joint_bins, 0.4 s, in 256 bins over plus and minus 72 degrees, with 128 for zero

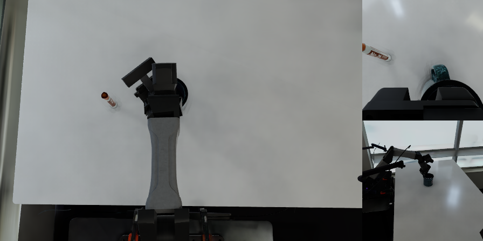R joints 0 135 120 -52 -18 -34, 524 29 70, 38 31 -87, 62 -79 -1, 11. Camera 325 -28 915, 17 -1 -98, -3 -100 1

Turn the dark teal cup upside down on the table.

127 113 113 131 133 138 0
